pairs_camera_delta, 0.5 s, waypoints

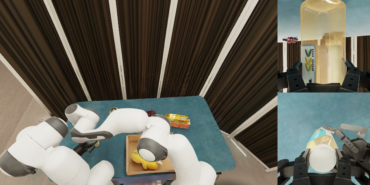R -359 302 954, 1 65 76, -29 73 -62, 39. L -358 362 1027, 55 -44 71, -83 -42 38, 57. Camera 1107, -1 -66 -75

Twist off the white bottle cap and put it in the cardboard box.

R: position x=+0 y=+0 z=-1 rotation rx=-0.9 ry=-44.1 rz=-51.1 grip=-39 | L: position x=+0 y=+0 z=+0 rotation rx=+0.0 ry=+0.0 rz=+0.1 grip=-40
